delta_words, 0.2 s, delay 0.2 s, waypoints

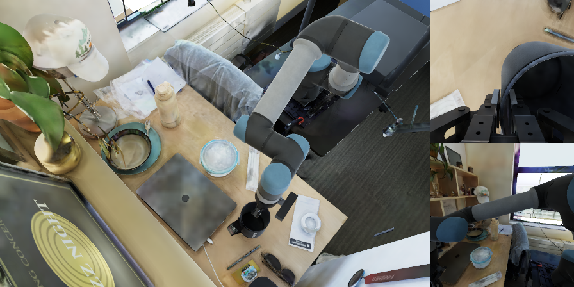R 161 1019 275, 0 100 0, -60 0 -80, 7. Camera 1208, 0 89 46, 100 0 0

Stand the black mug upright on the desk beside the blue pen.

R right 3 down 28 near 2 ccw 1 close 7
